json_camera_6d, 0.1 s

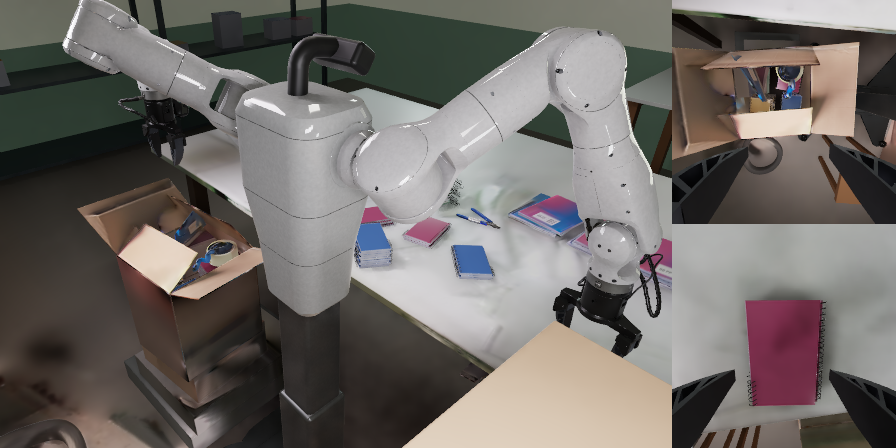R 480 237 974, 2 85 52, 55 43 -72, 89. L -453 -180 1358, -1 86 51, 75 35 -57, 90. Camera 779, 0 -86 -52
{"right": {"position": [0.480, 0.237, 0.974], "rotation": [0.834, -0.300, 0.463, 0.552, 0.429, -0.715], "gripper": 0.089}, "left": {"position": [-0.453, -0.180, 1.358], "rotation": [0.666, -0.372, 0.647, 0.746, 0.347, -0.569], "gripper": 0.090}}

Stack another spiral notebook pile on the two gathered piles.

{"right": {"position": [0.489, 0.256, 0.988], "rotation": [0.827, -0.304, 0.473, 0.562, 0.427, -0.708], "gripper": 0.090}, "left": {"position": [-0.453, -0.180, 1.358], "rotation": [0.666, -0.371, 0.647, 0.746, 0.346, -0.569], "gripper": 0.090}}
